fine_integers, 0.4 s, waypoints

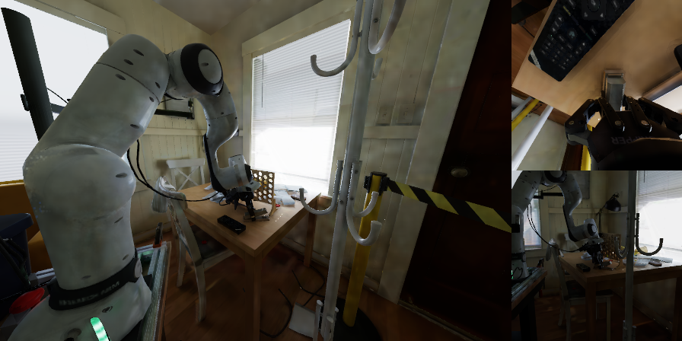R 485 293 17, 26 -8 -96, 30 95 0, 37. Camera 176 -372 439, 42 88 -22, 90 -43 2
48542,29286,1675,4340,28404,-540,3656

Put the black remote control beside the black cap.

48538,29216,1678,4352,28426,-576,6175
